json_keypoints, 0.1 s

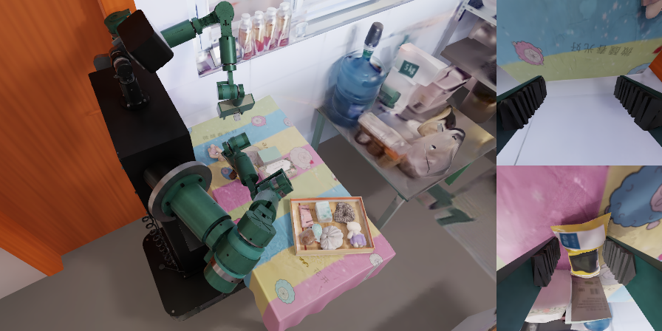R 280 73 25, 28 10 -95, -17 98 6, 50. L 349 321 162, 8 48 -88, -99 12 -2, 79. Camera -75 -649 1230, 27 52 -81, 89 -46 0
{"right": {"points": [246.5, 60.6, 139.7, 286.2, 38.8, 23.2, 274.5, 107.3, 27.2]}, "left": {"points": [339.9, 263.5, 266.8, 300.0, 326.9, 160.6, 398.7, 314.7, 162.8]}}

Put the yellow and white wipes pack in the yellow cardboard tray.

{"right": {"points": [246.6, 57.9, 138.2, 287.2, 35.6, 22.2, 275.3, 104.0, 25.7]}, "left": {"points": [339.9, 263.7, 266.7, 299.8, 327.1, 160.6, 399.0, 314.8, 162.8]}}
